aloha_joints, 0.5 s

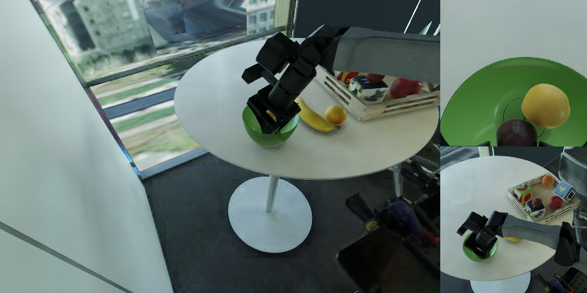R joints 26 147 144 -61 0 9, 496 253 47, 39 20 -90, 32 -95 -7, 59. Camera 146 542 457, 66 -24 -72, -43 -90 -9
[0.459, 2.562, 2.507, -1.064, -0.005, 0.153, 0.79]

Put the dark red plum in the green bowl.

[0.458, 2.544, 2.496, -1.041, -0.005, 0.152, 0.80]
